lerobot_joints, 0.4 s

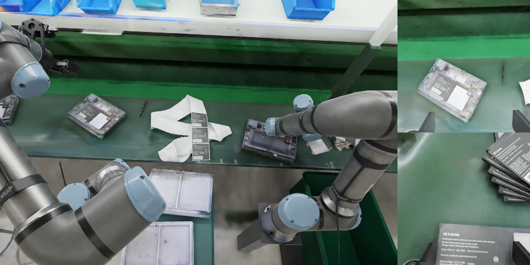R joints -86 -108 -131 -26 57 70, 466 -636 12, 9 -55 -83, -93 -34 12, 87. L joints -45 -54 -109 -85 70 42, 380 447 424, 49 2 -87, -1 -100 -2, 87. Camera -193 -28 975, 54 0 -84, 4 -100 3
{"right_j1.pos": -86.0, "right_j2.pos": -108.4, "right_j3.pos": -131.2, "right_j4.pos": -26.2, "right_j5.pos": 56.6, "right_j6.pos": 70.0, "right_grip.pos": 99, "left_j1.pos": -45.1, "left_j2.pos": -53.8, "left_j3.pos": -109.4, "left_j4.pos": -84.5, "left_j5.pos": 70.5, "left_j6.pos": 41.7, "left_grip.pos": 99}

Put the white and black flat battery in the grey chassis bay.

{"right_j1.pos": -87.7, "right_j2.pos": -105.2, "right_j3.pos": -135.7, "right_j4.pos": -26.1, "right_j5.pos": 56.5, "right_j6.pos": 72.0, "right_grip.pos": 100, "left_j1.pos": -45.1, "left_j2.pos": -53.8, "left_j3.pos": -109.4, "left_j4.pos": -84.5, "left_j5.pos": 70.5, "left_j6.pos": 41.7, "left_grip.pos": 99}
